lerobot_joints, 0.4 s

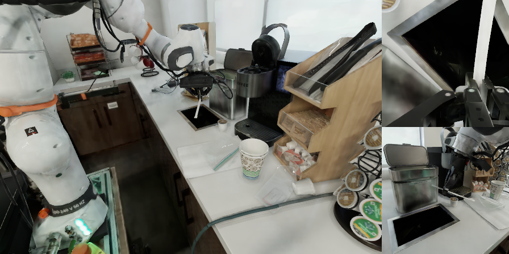R joints 17 9 6 -123 17 149 -45, 578 268 143, 21 29 -93, -81 58 -1, 9. Camera 199 -516 487, 32 80 -50, 91 -41 -9
{"j1.pos": 17.4, "j2.pos": 9.4, "j3.pos": 5.6, "j4.pos": -122.5, "j5.pos": 16.9, "j6.pos": 149.0, "j7.pos": -45.5, "grip.pos": 10}

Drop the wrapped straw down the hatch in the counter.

{"j1.pos": 17.8, "j2.pos": 19.9, "j3.pos": 9.6, "j4.pos": -115.3, "j5.pos": 22.5, "j6.pos": 155.7, "j7.pos": -50.0, "grip.pos": 0}
